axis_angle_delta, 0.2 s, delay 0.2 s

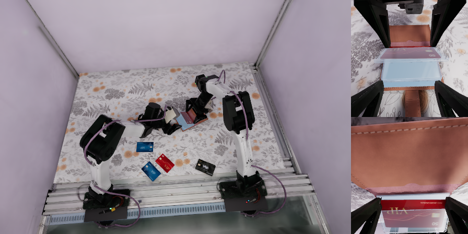R 387 -115 23, -22 44 -87, -93 -38 4, 84. L 356 -31 33, 31 -77 -55, -92 -39 2, 70. Camera -119 -12 912, 50 -1 -87, -7 -100 -2

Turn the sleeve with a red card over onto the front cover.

right gripper: 7.0
left position: 0.8 -2.0 -0.2; rotation: 0.00 0.00 1.00 1.3; gripper: 7.0
